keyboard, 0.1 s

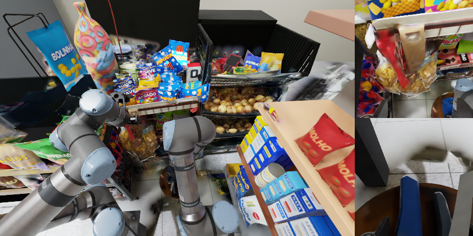R -8 1118 344, 9 75 -66, -100 5 -8, 88. L -244 527 451, -3 88 48, 100 0 6, 88. Camera 1404, 0 73 68, 100 1 0

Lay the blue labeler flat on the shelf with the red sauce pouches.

R> x40
